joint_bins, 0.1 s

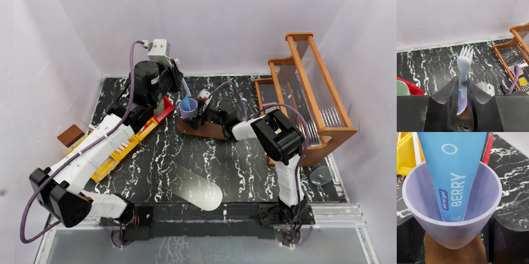R joints 33 123 63 57 -34 -1, 413 70 111, 40 91 -5, 91 -40 0, 71. L joints -32 79 79 -8 -12 -14, 392 84 365, 93 -34 -15, -31 -93 21, 7. Camera -123 11 849, 51 2 -86, 0 -100 -2

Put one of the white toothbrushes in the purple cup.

128 128 128 128 128 128 86 126 125 111 147 127 132 0
